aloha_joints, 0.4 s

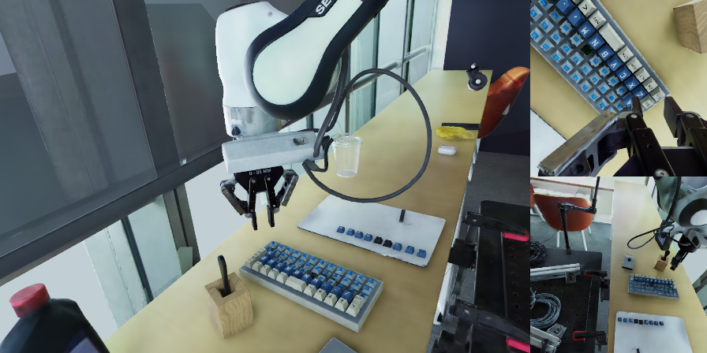R joints 15 40 0 -96 0 137 56, 664 168 139, 2 0 -100, 66 75 1, 28. Camera 352 557 450, 56 -72 -41, -81 -57 -9
[0.256, 0.699, -0.005, -1.671, -0.008, 2.394, 0.980, 0.31]

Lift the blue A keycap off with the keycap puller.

[0.283, 0.707, 0.057, -1.575, -0.050, 2.285, 0.830, 0.31]
